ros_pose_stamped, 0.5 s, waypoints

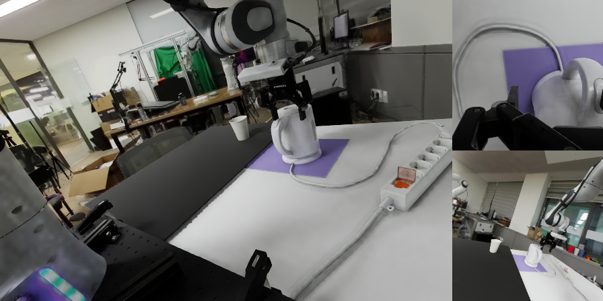R 609 -131 180, 1 0 -100, 14 99 0, 88. Camera 26 -420 391, 66 66 -36, 58 -76 -30
pose: {position: {x: 0.6085, y: -0.1314, z: 0.1801}, orientation: {x: 0.072, y: 0.997, z: 0.001, w: 0.005}}
gripper: {position: 0.0876}

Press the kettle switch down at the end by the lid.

pose: {position: {x: 0.6115, y: -0.1304, z: 0.1764}, orientation: {x: 0.077, y: 0.997, z: 0.001, w: -0.003}}
gripper: {position: 0.0874}
